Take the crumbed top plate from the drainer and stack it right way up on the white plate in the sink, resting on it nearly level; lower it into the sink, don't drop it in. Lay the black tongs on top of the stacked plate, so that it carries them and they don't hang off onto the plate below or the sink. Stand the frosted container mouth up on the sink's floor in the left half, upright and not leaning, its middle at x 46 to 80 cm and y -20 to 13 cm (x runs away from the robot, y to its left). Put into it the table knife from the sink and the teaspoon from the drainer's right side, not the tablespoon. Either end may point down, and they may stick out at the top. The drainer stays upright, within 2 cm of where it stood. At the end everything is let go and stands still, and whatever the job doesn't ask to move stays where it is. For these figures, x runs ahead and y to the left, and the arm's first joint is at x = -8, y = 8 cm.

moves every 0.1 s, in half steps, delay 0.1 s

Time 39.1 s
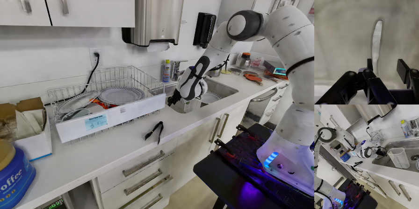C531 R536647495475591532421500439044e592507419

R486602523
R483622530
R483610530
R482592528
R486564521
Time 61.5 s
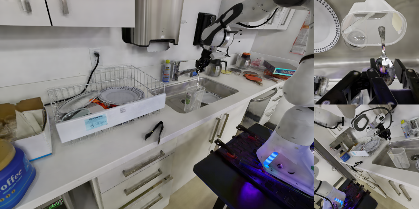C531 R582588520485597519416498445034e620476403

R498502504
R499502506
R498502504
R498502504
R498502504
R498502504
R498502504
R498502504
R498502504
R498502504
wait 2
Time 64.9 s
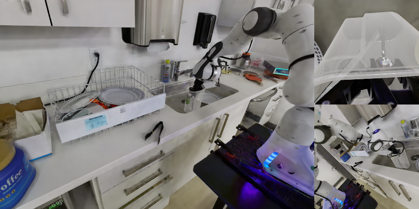C531 R580640520486597517415497447034e614502425

hold
hold
hold
R500502496
R499502494
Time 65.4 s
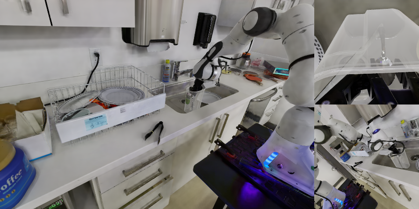C531 R580639521485597519416498446034e615502425

R501502494
R502500496
hold
hold
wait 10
R500498498500500500514
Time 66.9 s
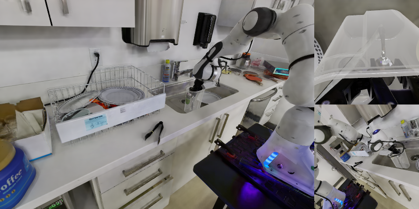C531 R580640521485597519416498446034e615502426

R500498498500500500512
R500498498500500500512
R500498498500500500506
hold
hold
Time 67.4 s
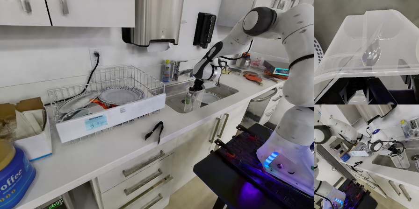C531 R580640521485597519416498446046e615502425

hold
hold
hold
hold
hold
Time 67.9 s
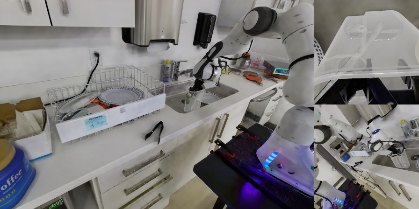C531 R581640520485597519416498446046e615501425

R505460493
R513420485
R520378476
R525348464
R525334449
R522332438494502499500
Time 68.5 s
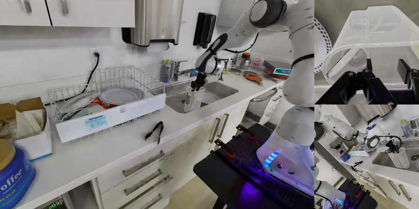C531 R582624520485597521416499446046e616492419

R491372406488510497500
R463414379482520498500
R428462352476530496507
R407494340473536492507
R401508338471538491509
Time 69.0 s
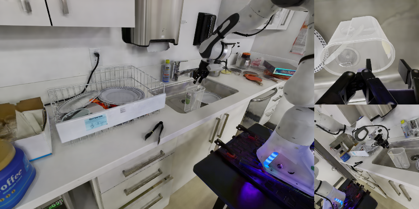C531 R576605503486598515412494453050e617476402

R401510342473540490500
R406508348473542490506
R410504352475542490500
R410502354475542490508
R406500354473542490500
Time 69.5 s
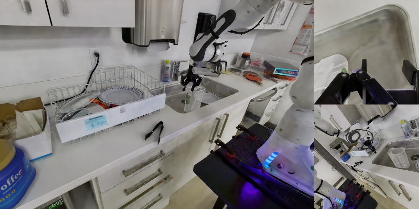C531 R555608473490600499403490476060e610472393

R400500353473542490506
R394500353473544492500
R392502353473544492506
R390504353473544492500
R390504353471542493508
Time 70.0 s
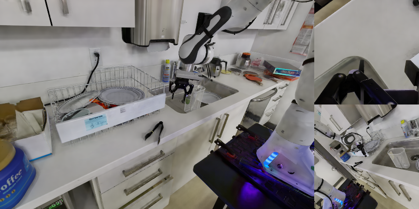C531 R535610444492599485400492501069e605471387

R388506356471542493500
R386510356471544493507
R382514358471544493500
R411512406479532492500
R441508453487520493500
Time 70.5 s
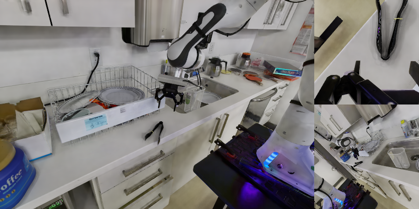C531 R517611414489595471403497525078e599472383

R465504493492512497500
R479502510494510497500
R481500512496508498500
R483500512496506496500
R485500509496504498500
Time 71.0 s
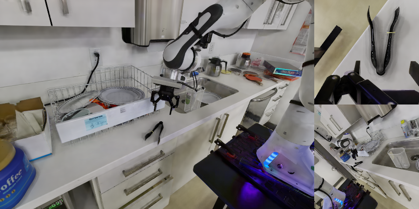C531 R512611410489594469405499531078e597473383

R491502507
R496504504
hold
hold
hold
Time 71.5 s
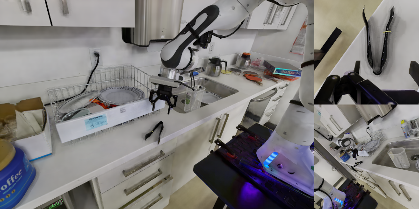C531 R511612411489594467405500532078e595474385

R502496498
R502496498
R502496498
R502496498
R502496498
R502496498
R502496498
R502496498
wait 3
R504502498
R504502500
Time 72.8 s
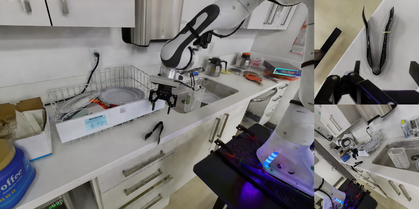C531 R510611411489594467405500532078e596474384

hold
hold
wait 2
R497528490
R494556478
R489582469
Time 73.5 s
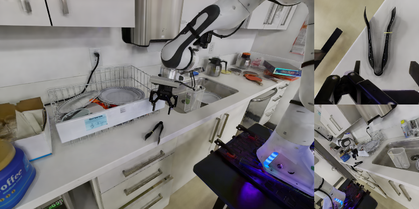C531 R511612410489594467405500532078e595475385

R481598466
R480596474
R478586484
R479576494
R478568500
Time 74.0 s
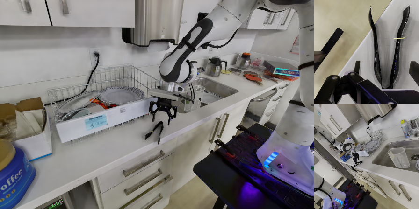C531 R512626405491594468405502532078e590479387

R476548502
R474534502
R474520502
R476514502
R476512502500498504460
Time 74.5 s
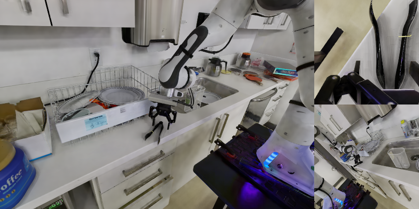C531 R512631405491594468406502533078e587482389

R478512502500498504460
R482512500498498504460
R488512501498498502460
R494508501498500502460
R498504502500500500460
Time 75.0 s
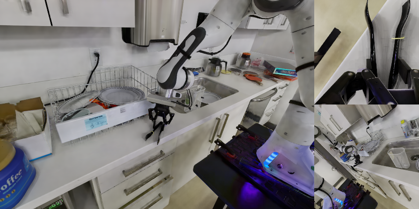C531 R509633404489594467405500532042e585484390

R500500502500500500463
R504500502500500500468
R504500502500500500468
R504500502500500500468
R504500500
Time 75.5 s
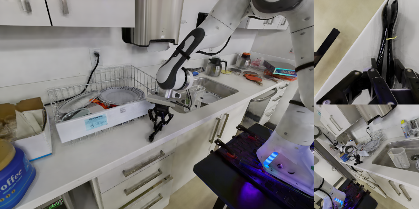C531 R508633405489594467405500532032e585484391

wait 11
R507448507
R510396517
R521356532500504498490
R534328543500508498490
R570350566500524496490
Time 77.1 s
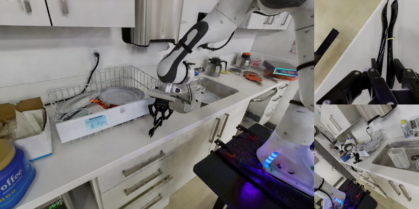C531 R508624408487594467405499532032e590480389

R602384585502538496490
R632428602499552494490
R647458611498562496490
R651472615496568496490
R645474617496570498490
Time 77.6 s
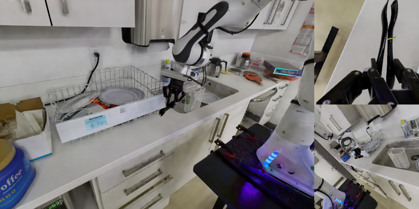C531 R527608427481594472416499554032e604470383

R640474620498572498490
R634472622500572500490
R632470622500572500490
R630470623500572502490
R628470625500572502490
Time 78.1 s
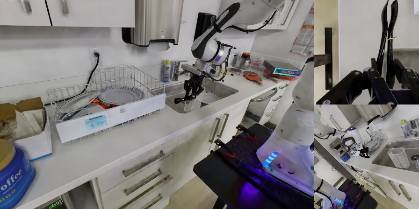C531 R555608451472594482446501584032e613468385

R628472627500572502490
R626472629498572502490
R625472635498572502490
R621478641498574502490
R622486645498574502490
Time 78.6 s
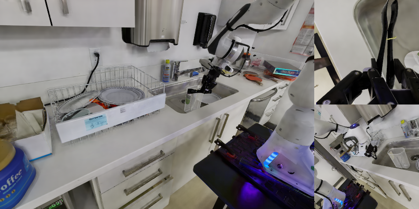C531 R582605473467594496487500599032e620468388

R622502649498576502490
R622514651498576502490
R623526653498578502490
R623534655498580500490
R623540657498582500490
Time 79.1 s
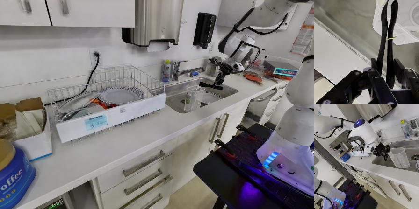C531 R608606497468594511533500594032e622473398

R623542659498582500490
R623542661500580502490
R623544661500580502490
R605552659500572502490
R587562655500564502490
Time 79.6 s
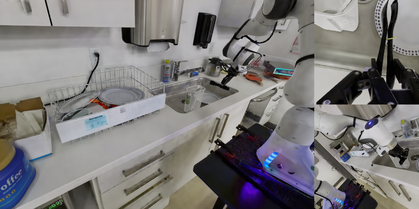C531 R633614520477594524574500567032e623485414

R546580648502548502490
R515596641502536500490
R482612634502522500490
R460624628502512500490
R445628628504506502490
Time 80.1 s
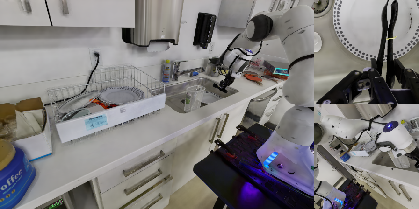C531 R642630540485595528589501546032e623506428

R439632626
R444620614
R451610601
R463588574
R471568555
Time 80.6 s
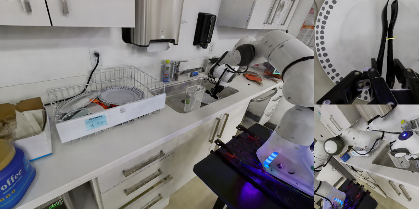C531 R635653555486594530590499544032e622533437

R475554538
R477544530
R476526524
R476512520
R475508512
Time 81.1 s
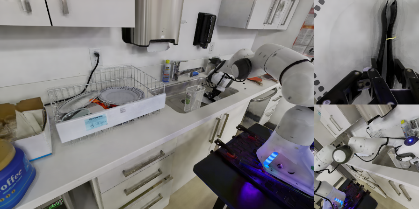C531 R635663560486594532590499543032e625548437

R476508506
R476508502
R476508500
R478508500
R480508498
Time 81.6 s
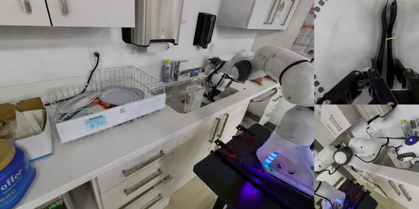C531 R634663561485594532590499544032e626551437

R484508497
R489506495
R491506495
R493506495
R493506495
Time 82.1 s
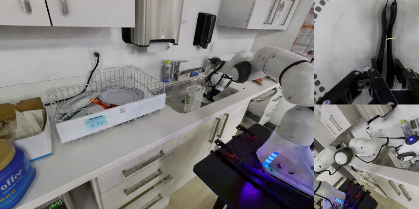C531 R632663562485594531590500544032e626552437

R495506494498500500532
R495506494498500500532
R495506494498500500532
R496502496498500498525
R496494500500500498516
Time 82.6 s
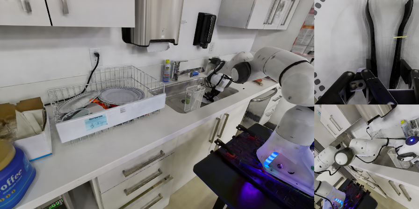C531 R632665561484594530590501544053e626553437

R498492502500500498507
R500490504
R502492502
R504492502
R504494500
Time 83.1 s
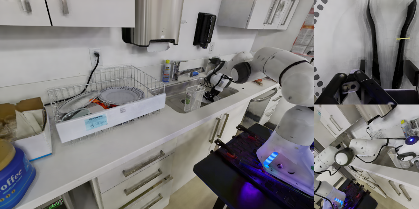C531 R631664561485594530590501544065e626553437

R502496498
hold
hold
R502460496
R504424496
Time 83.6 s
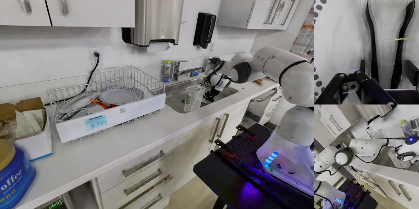C531 R632664561485594530590500544065e625551437

R516390474
R526370451
R539364422
R549364399
R552366385
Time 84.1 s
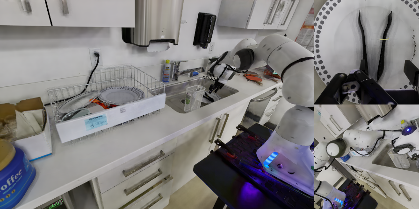C531 R637645560486594531590499543065e624534437

R551368377
R531406401
R510444429
R494478454
R492498475
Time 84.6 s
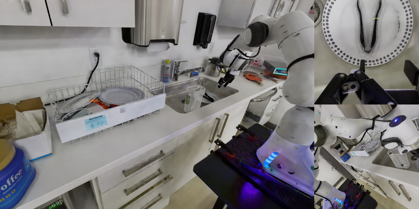C531 R645626545485595528590501543065e624508430

R493504489
R498502498506496499500
R500496502506498499500
R500492504
R498492504
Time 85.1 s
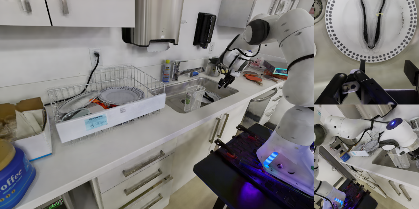C531 R645627543486595529590500544065e623506429

R496494502
R496498502
hold
hold
hold
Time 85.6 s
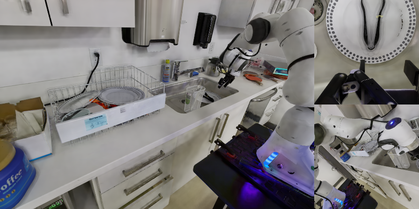C531 R644626544485594530590500544065e623505429

hold
hold
hold
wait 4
R481534530
R463566556
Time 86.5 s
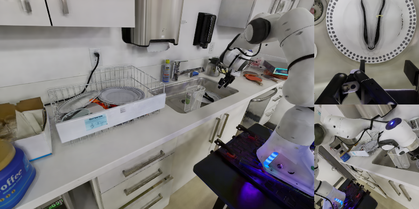C531 R644626544485594530590500544065e623507429

R447598583
R441622600
R447632599498502498506
R452634593498500498506
R468624569498500498505
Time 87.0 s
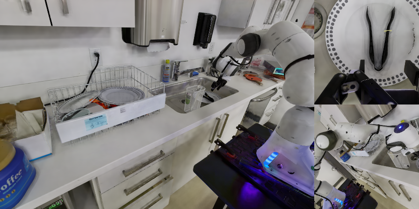C531 R634640555484594531590501544068e622523435

R482614548
R493604531
R494598519
R493570513
R489546509
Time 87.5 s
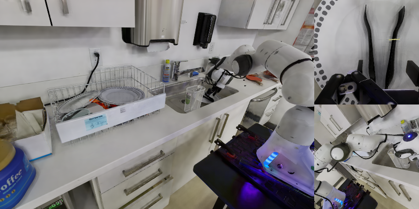C531 R633658561485594532590500544070e624544437

R487524507
R486512505
R486510501
R489512495494500499500
R491514495
